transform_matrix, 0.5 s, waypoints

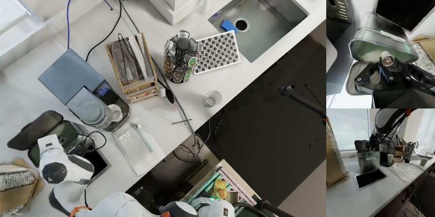R 737 307 233, 52 18 -83, -34 94 -1, 48. Camera 395 -52 1188, 14 -13 -98, -66 -75 1
matrix: -0.783 -0.337 0.523 0.737 -0.287 0.941 0.177 0.307 -0.552 -0.011 -0.834 0.233; gripper: 0.048

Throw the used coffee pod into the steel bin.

matrix: -0.777 -0.329 0.537 0.743 -0.270 0.944 0.187 0.306 -0.569 0.000 -0.822 0.244; gripper: 0.066
